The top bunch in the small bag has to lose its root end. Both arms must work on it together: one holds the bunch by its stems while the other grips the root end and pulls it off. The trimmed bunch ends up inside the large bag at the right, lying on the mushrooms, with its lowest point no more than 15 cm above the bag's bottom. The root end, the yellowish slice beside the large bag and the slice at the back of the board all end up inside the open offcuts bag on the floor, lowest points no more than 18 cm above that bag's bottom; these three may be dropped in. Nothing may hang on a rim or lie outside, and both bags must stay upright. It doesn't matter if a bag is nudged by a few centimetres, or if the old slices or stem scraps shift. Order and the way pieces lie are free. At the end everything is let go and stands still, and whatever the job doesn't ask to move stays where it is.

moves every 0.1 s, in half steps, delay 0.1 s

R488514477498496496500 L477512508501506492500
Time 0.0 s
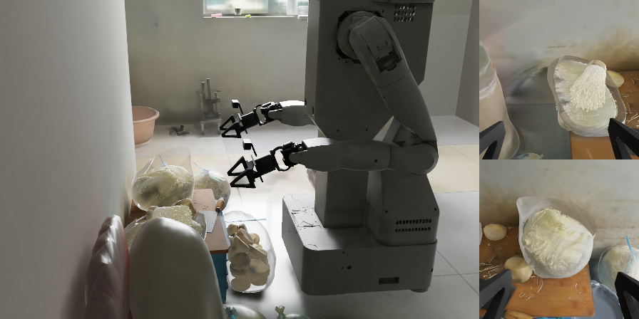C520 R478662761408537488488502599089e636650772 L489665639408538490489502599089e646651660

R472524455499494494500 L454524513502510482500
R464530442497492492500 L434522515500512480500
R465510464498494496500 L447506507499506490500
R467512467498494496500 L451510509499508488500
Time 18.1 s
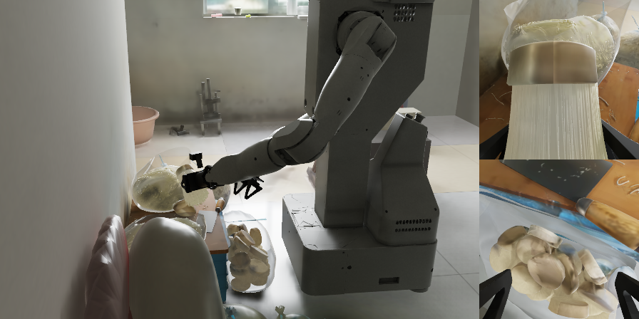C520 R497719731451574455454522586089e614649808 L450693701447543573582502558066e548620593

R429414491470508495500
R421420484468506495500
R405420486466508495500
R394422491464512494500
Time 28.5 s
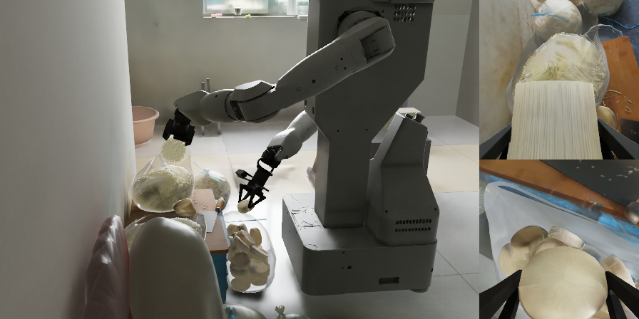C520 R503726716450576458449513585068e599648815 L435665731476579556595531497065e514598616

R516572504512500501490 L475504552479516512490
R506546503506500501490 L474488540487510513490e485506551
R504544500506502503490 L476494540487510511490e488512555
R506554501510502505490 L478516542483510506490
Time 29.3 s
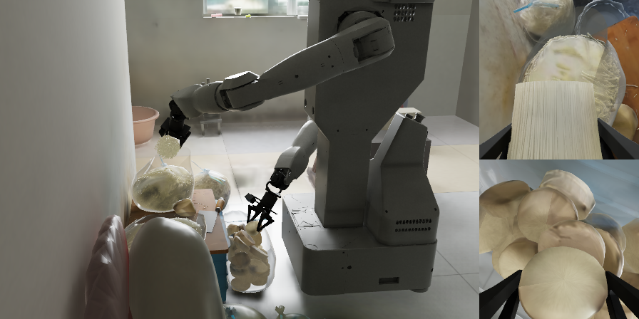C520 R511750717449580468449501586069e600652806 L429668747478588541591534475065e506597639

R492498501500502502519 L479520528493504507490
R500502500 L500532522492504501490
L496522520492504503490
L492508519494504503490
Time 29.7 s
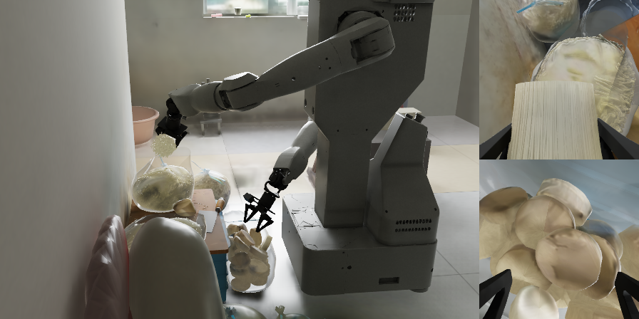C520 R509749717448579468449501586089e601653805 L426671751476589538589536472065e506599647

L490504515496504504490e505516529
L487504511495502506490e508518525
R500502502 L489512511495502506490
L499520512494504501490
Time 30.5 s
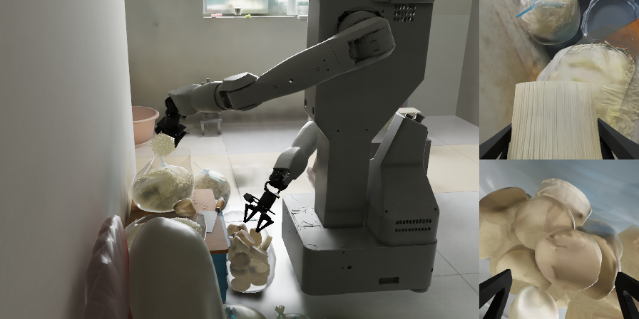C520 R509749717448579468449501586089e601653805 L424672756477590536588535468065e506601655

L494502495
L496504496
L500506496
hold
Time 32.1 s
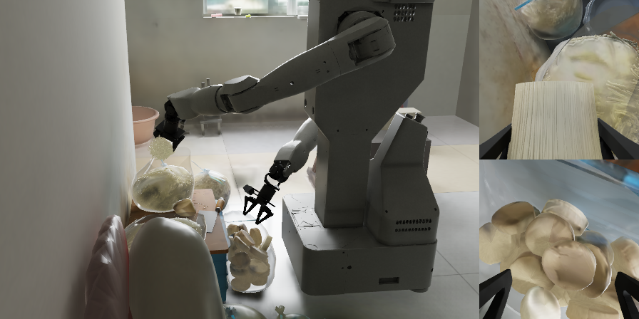C520 R508738716447579468449501586089e602651808 L422677755475590535587536468065e507603657

R502442516498498500500 L503530506
R499446528498498502500 L502524504e513522513
R496448544498498504500e515474546 L502524504e513522513
R495458546 L505522507
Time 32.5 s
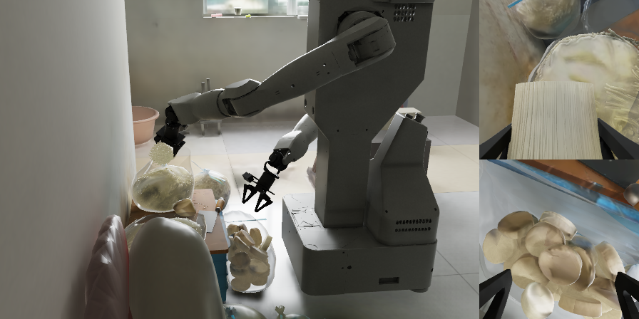C520 R507726720446578467449501586089e604648815 L422682755475590535587537468065e509606659

R497466550498496504500 L510524505
R495468554495496506500 L505520507
R492466559495496506500 L502516504
R489468569497498506500 L502512504502500500526
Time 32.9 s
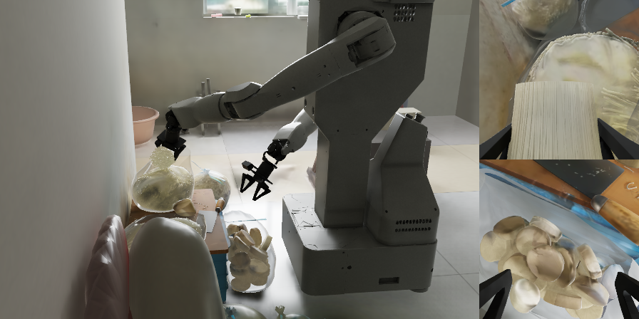C520 R505719730444574464447501585089e605642824 L423686755475590535587536468065e510609661

R490466563495496506500 L504508504500500500526
R494470556495496506500 L504506502500500500521
R500484538e507474529 L504504502
R501486530e510480521 L504504500
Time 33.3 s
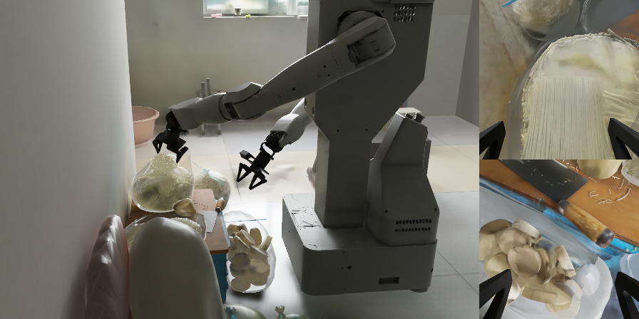C520 R501712742441571461446500584089e605634834 L423687755475590536587537468089e511609661

R502484522498500502500 L502504500
R502484520 L502504500
R500490524498498502500 L504504500
R498490520 L504502500
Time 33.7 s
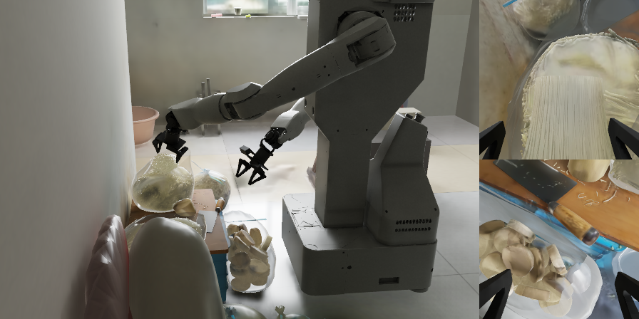C520 R501710746440569460445500584089e606631838 L423687755475590536587537468089e511609661

R498492516
R501492512
R501492510498498502500
R501490512
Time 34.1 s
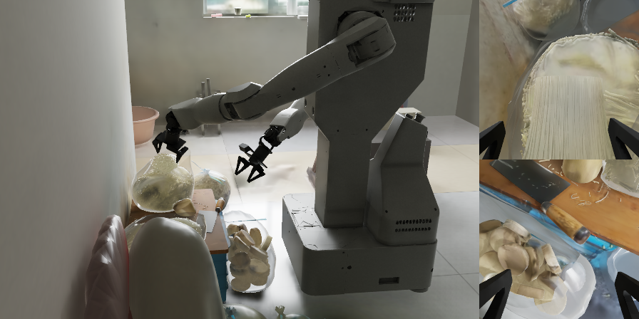C520 R500708749439568460445500583089e606628840 L423687755475590536587537468089e511609661

R501494512
R501496506
hold
R502498498
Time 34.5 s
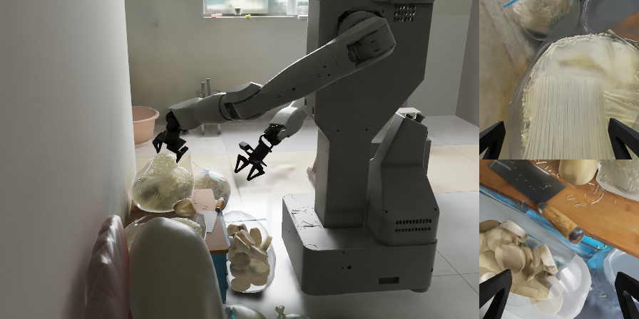C520 R500707751439568459444500583089e606627842 L423687756475590536587537468089e511609661

hold
hold
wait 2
L505456492
L510410485
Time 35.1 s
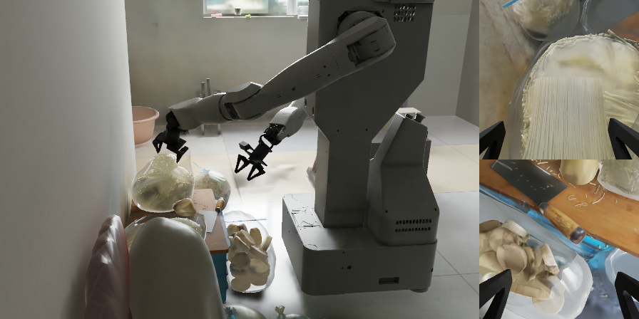C520 R500707751439568459444500583089e606627842 L424687756475590536587537468089e510609660

L504388476502498500500
L489386467504494502500
L504438464509486495500
L520486464515478489500
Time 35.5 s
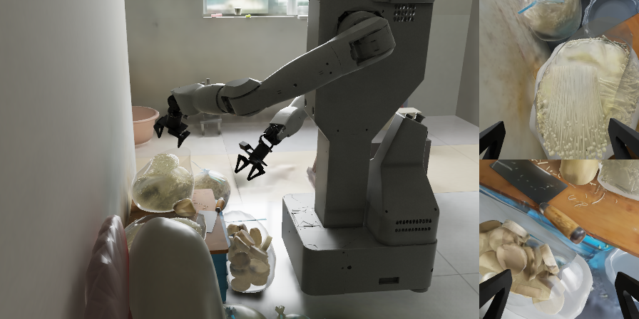C520 R500707751439568459444500583089e606627842 L425668753474589536588538470089e508604649

L534528461518472484500e539556450
L541550456520470482500
L538554458520468482500
L536548459520468482500
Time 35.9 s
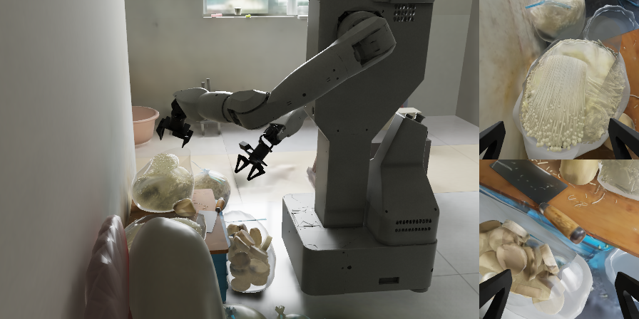C520 R500707751439568459444500583089e606627842 L430670746474587542594533492089e514612640

L534542461520468484500
L534540463522470484500
L538544462522470482500
L538548460520468482500
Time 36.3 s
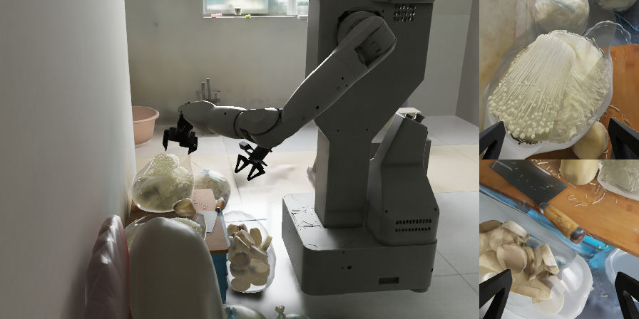C520 R500707751439568459444500583089e606627842 L435676739472583549596523517089e525624633

L538548462520468482500
L538546464520470482500
L540544466522470482500
L538544464520470482500
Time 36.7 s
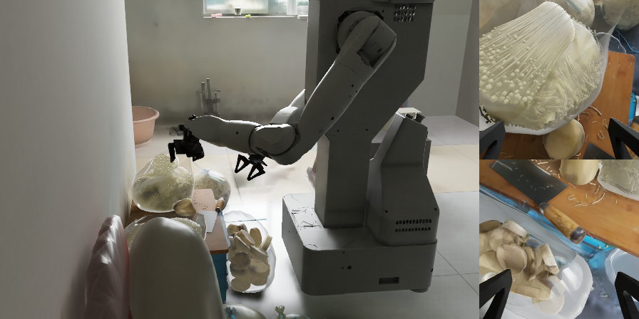C520 R500707751439568459444500583089e606627842 L441683732468578553591510540089e538635630

L540546464520470482500
L540546466520470484500
L540544466522470484500
L544546466522470482500
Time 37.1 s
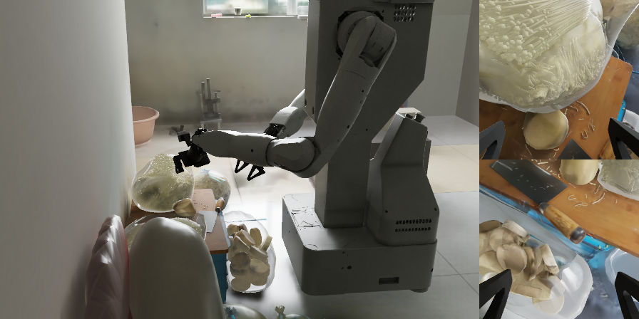C520 R500707751439568459444500583089e606627842 L446690724463574557581495559089e553644629

L532558467522470482500
L519564474520474484500e548522507
L510548485511482489500e522510502
L499534492509490493500
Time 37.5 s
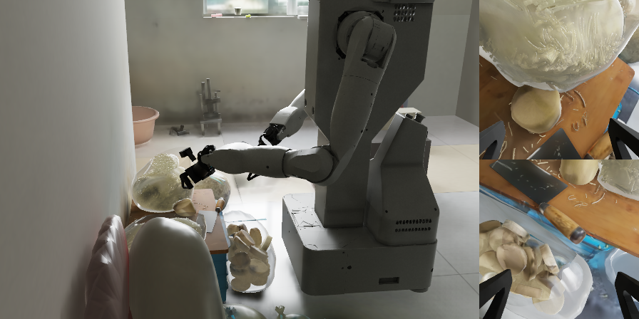C520 R500707751439568459444500583089e606627842 L451701718460571558567479571089e565650630

L485526490508490497500
L485530486507490495500
L492526495507492495500
L496522500506494497500
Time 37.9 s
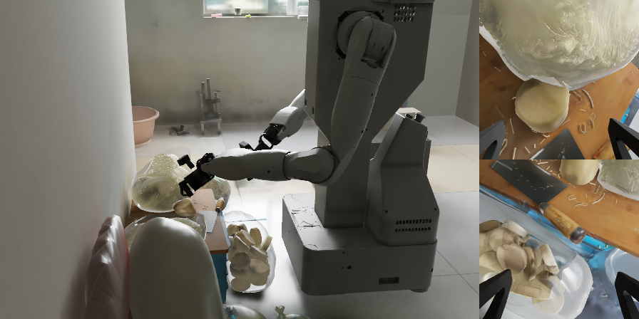C520 R500707751439568459444500583089e606627842 L449706715458570558562475574089e566651631

L496518500506494497500
L494514497504494496500
L494512495504494496500
L494512497504494496500
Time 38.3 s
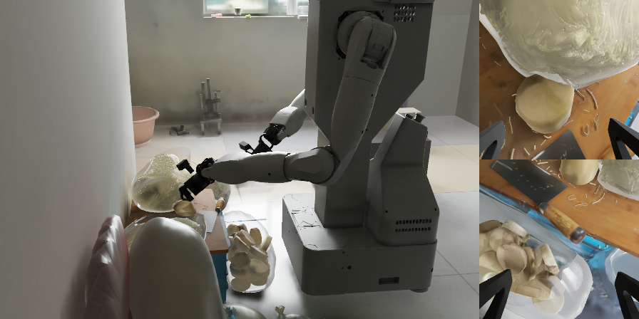C520 R500707751439568459444500583089e606627842 L448710715457569558559473576089e566651633

L494514497504494496500
L496510500e494498497
Le495496493
hold
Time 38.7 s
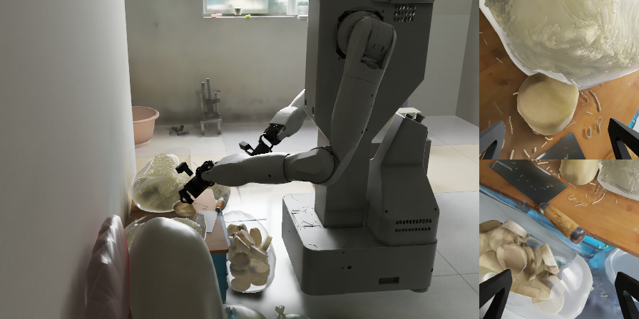C520 R500707751439568459444500583089e606627842 L448712715457569559557470577089e566652634

L493496493
L493496493
L495496493
L494498495
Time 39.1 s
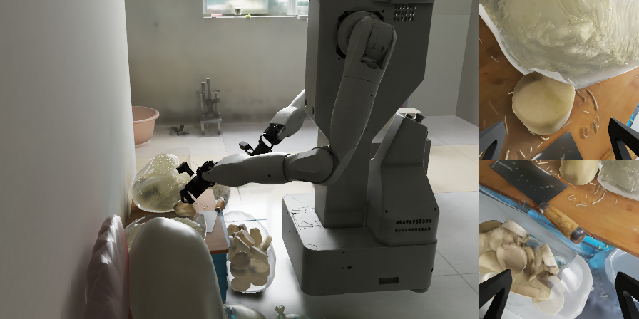C520 R500707751439568459444500583089e606627842 L448712716457569559557470577089e566652634

L496498498
hold
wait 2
L495530506
L491556511
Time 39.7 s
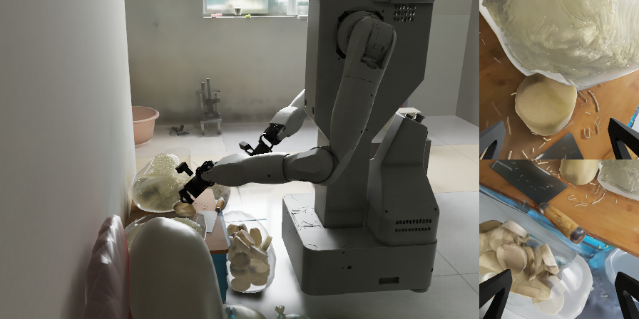C520 R500707751439568459444500583089e606627842 L447712715456568559556470577089e566651634

L495550512
L498536524
L490530523
L486534517
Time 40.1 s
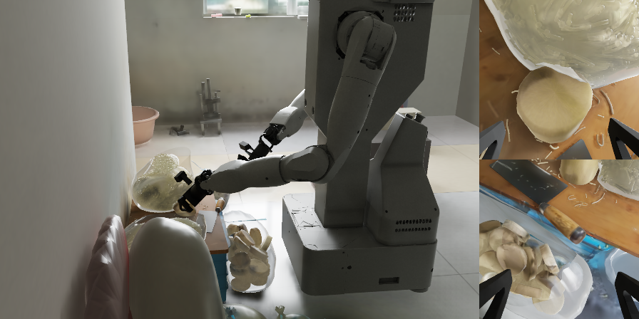C520 R500707751439568459444500583089e606627842 L446722716456568559555469577089e563651638

L493522511
L491512513
L488508515
L484504516
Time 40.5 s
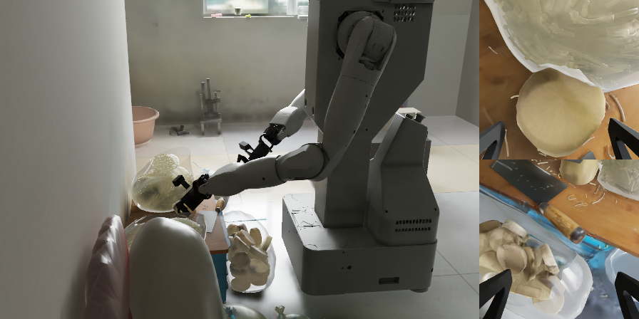C520 R500707751439568459444500583089e606627842 L444726717456568559555469578089e560651642

L488502519
L490504517
L490506515
L491504513
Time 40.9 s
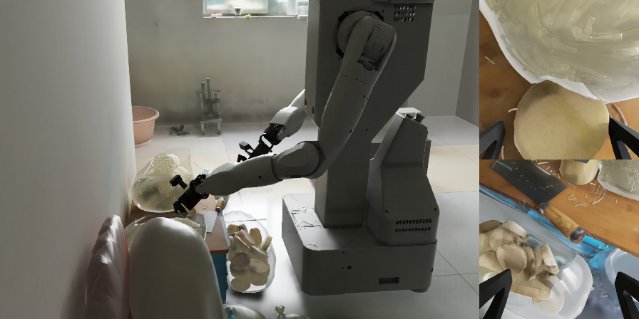C520 R500707751439568459444500583089e606627842 L441727720456568559555468577089e557650644

L493502509
L495500506498504504460
L498502504498504502460
L500504502498502502465
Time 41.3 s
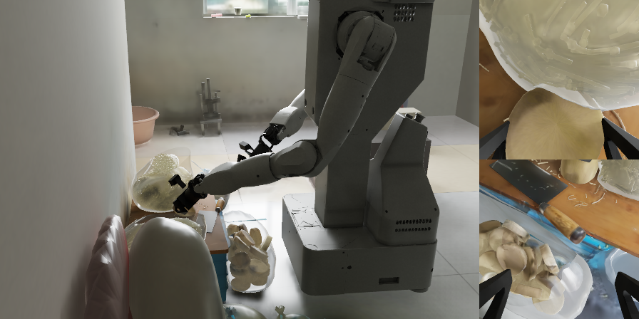C520 R500707751439568459444500583089e606627842 L440726721457567560556468576075e556649646

L500502502496500502466
L500502500496500502466
L502504502498502502466
hold
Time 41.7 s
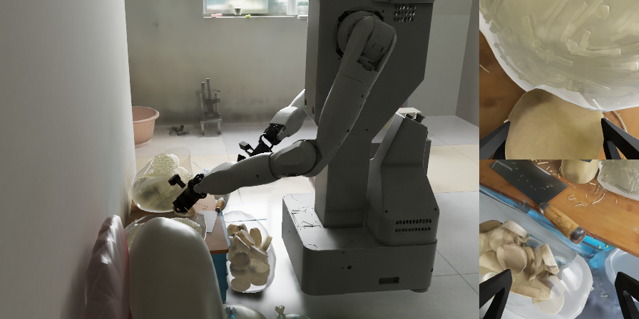C520 R500707751439568459444500583089e606627842 L440727721457568559556469577075e555649646

hold
hold
hold
L517476488
L535452475
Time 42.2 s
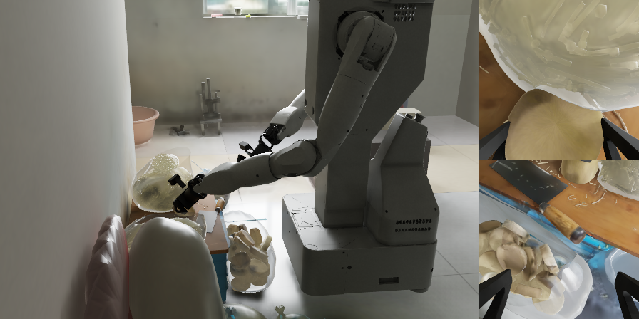C520 R500707751439568459444500583089e606627842 L440726721457568559557470577075e556650645

L543422468
L536402465
L514426481
L509472495
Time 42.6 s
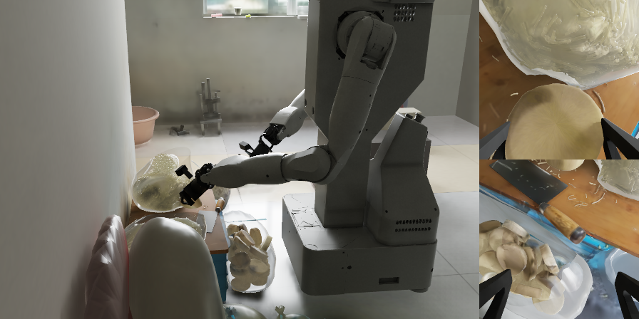C520 R500707751439568459444500583089e606627842 L447713715456569558557472577075e565651635

L508500505
L507500507
L504498504
L502496504
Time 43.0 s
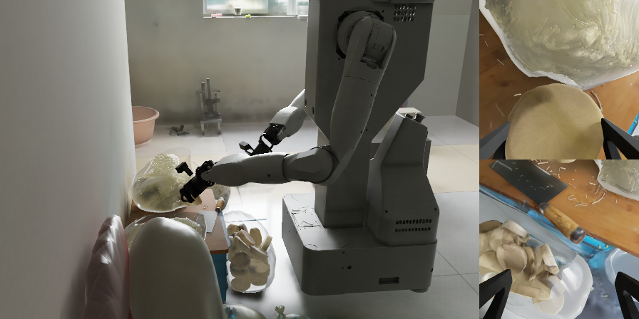C520 R500707751439568459444500583089e606627842 L447712715456568558557472577075e566651633

L502496502
hold
hold
hold
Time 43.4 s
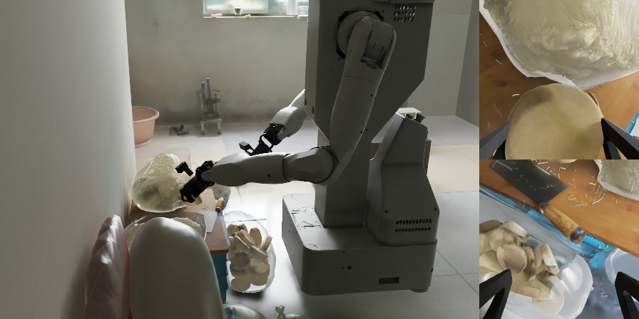C520 R500707751439568459444500583089e606627842 L448712715456568559557470577075e567652633

L529502493496498500490
L558504486492498501490
L576510480490498501490
L581520470488496501490
L577514470488496501490
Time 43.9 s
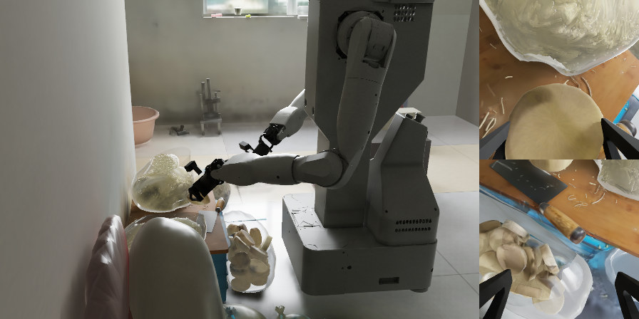C520 R500707751439568459444500583089e606627842 L458711714455570555556474579075e575653630

L573508473490498503490
L571508473488498503490
L569508471485498505490
L571510473488498503490
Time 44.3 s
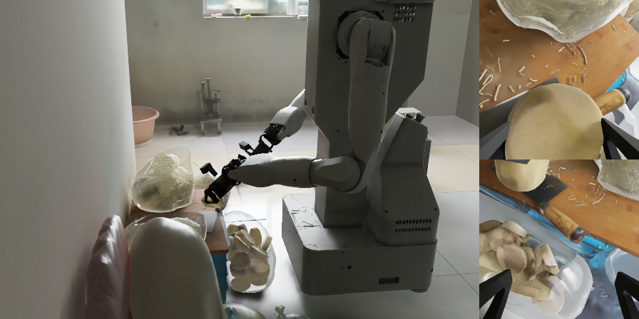C520 R500707751439568459444500583089e606627842 L472712710453573549554480582075e587654624

L573512473488498503490
L573512471488498503490
L569510473488498503490
L567522475488498503490
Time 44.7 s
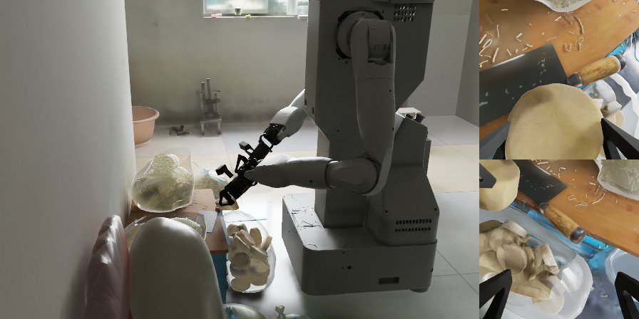C520 R500707751439568459444500583089e606627842 L486714706451576544553486584075e599653619

L567530477488498503490e547488475
L552528481490498503490e532490479
L546540487492498503490
L535552488492498503490
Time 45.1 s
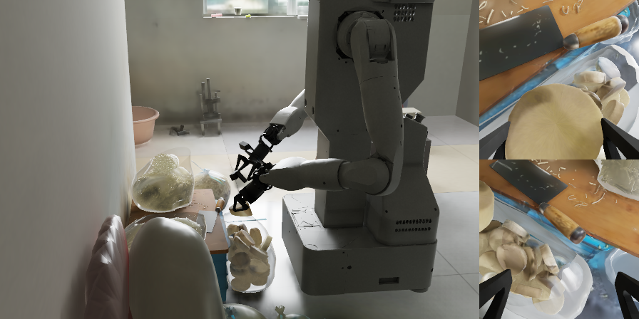C520 R500707751439568459444500583089e606627842 L498719702450578538551492585075e608652615

L529550491492498503490
L527558495492498501490
L520564500494500503490
L518566502494500501490
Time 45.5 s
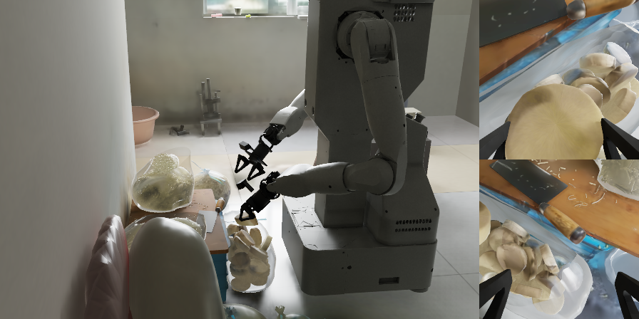C520 R500707751439568459444500583089e606627842 L504729700448579534550496587075e611652616

L510542499
L506532501
L502530502495500506490
L506536501496500504490
